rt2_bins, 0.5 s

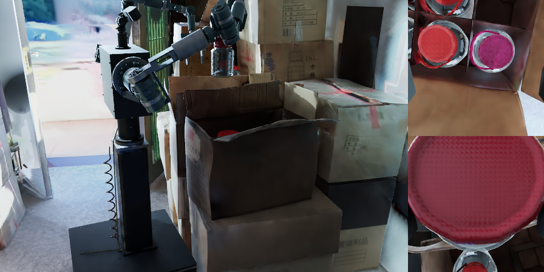R 470 -25 1297, 12 58 -81, 98 -22 0, 79. L 455 327 1140, -1 -24 -97, -100 2 0, 80. Camera -295 -1652 1468, 35 87 -34, 93 -38 0

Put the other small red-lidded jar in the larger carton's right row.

0 117 217 103 134 126 178 69 128 118 133 127 129 129 0
